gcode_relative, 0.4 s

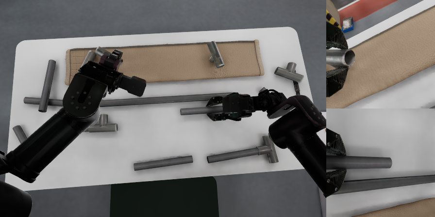R 495 -162 25, 9 54 -84, 99 6 15, 26. L 671 185 82, 58 -4 -81, -75 38 -55, 32. Camera 318 39 842, 22 -3 -97, -2 -100 3

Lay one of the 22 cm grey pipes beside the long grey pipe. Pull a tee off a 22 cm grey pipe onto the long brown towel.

T1 G91 G1 X-0.4 Y-0.7 Z-6.2 A0.0 B0.3 C0.1 S39.3
T2 G91 G1 X0.0 Y0.4 Z-7.5 A0.3 B0.1 C-0.2 S51.6
